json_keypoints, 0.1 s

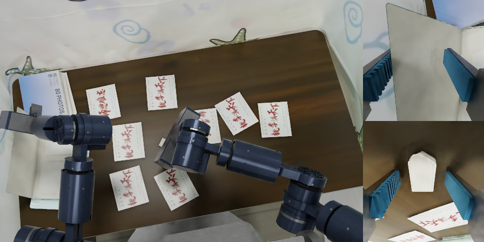R 402 16 18, 17 22 -96, -80 60 -1, 49. L 491 389 142, 38 53 -76, -16 -77 -62, 47. Camera 82 31 1211, 31 -6 -95, -18 -98 0
{"right": {"points": [381.3, -10.5, 133.3, 429.8, -4.8, 18.4, 374.6, 36.9, 18.0]}, "left": {"points": [445.8, 325.5, 232.6, 486.1, 363.6, 121.0, 496.5, 415.2, 162.4]}}

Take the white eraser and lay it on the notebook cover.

{"right": {"points": [380.6, -12.9, 154.9, 428.4, -6.3, 40.0, 374.6, 34.5, 39.8]}, "left": {"points": [441.8, 306.5, 234.8, 482.8, 348.0, 126.0, 491.8, 392.6, 161.8]}}
